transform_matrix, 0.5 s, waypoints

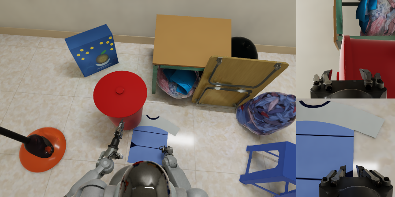R 386 -152 35, 56 1 -83, -1 -100 -1, 25. L 437 187 445, 98 -21 0, 0 -1 -100, 65. Camera 55 3 1588, 45 2 -89, 8 -100 1
right matrix: 0.831 -0.005 0.557 0.386 -0.012 -1.000 0.008 -0.152 0.557 -0.014 -0.831 0.035; gripper: 0.025
left matrix: -0.208 -0.002 0.978 0.437 -0.978 -0.005 -0.208 0.187 0.005 -1.000 -0.001 0.445; gripper: 0.065

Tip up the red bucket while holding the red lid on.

right matrix: 0.831 0.002 0.556 0.385 -0.003 -1.000 0.007 -0.153 0.556 -0.007 -0.831 0.018; gripper: 0.024
left matrix: -0.209 -0.003 0.978 0.467 -0.978 -0.007 -0.209 0.193 0.008 -1.000 -0.001 0.441; gripper: 0.030
